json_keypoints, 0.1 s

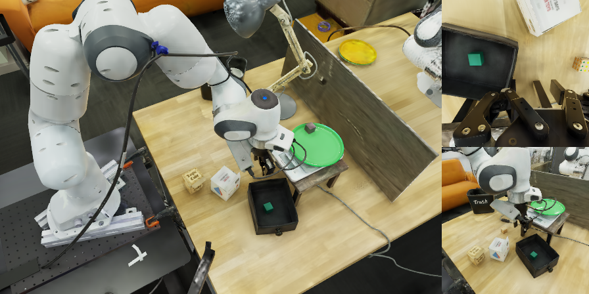R 520 -141 116, 7 0 -100, 13 99 1, 58. Camera 110 -613 1103, 27 50 -82, 88 -48 0
{"arm": {"points": [511.3, -141.6, 235.9, 515.3, -179.5, 115.7, 525.1, -102.4, 116.8]}}

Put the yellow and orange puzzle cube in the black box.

{"arm": {"points": [502.9, -57.6, 218.8, 508.5, -98.1, 99.4, 522.4, -21.2, 99.6]}}
